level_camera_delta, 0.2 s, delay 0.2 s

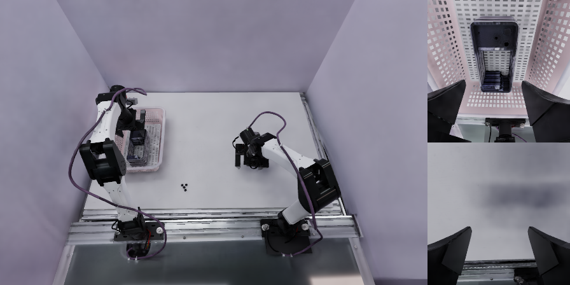R 170 896 422, 1 96 26, 100 1 -4, 91. L -368 818 548, -3 97 23, 100 1 7, 91. Camera 961, 0 85 52, 100 -1 0

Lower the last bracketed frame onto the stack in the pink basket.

done
